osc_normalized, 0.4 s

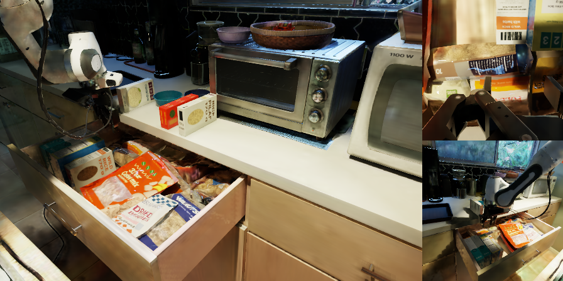R 549 280 212, 9 -1 -100, 9 100 0, 64. Camera 31 -589 673, 69 53 -49, 60 -80 -3

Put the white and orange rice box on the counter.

[0.018, 0.003, -0.240, 0.005, 0.027, 0.009, -0.45]
